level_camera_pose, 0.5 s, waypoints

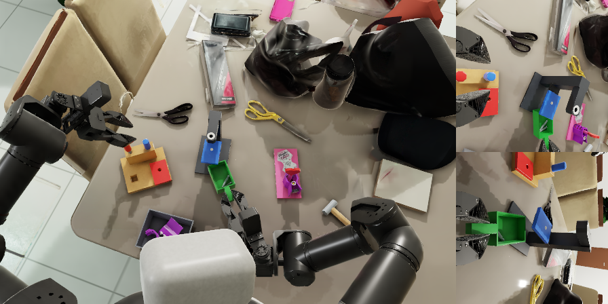R 19 1113 377, -33 42 85, 93 -1 36, 16. L -261 980 515, 58 79 20, 32 1 -95, 39. Camera 1164, 1 91 42, 100 -1 0
R505778344467542585593499536016 L435745379558579520532501405039

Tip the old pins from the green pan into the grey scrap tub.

R507776338467542585593500537000 L435745379558579520532500405040
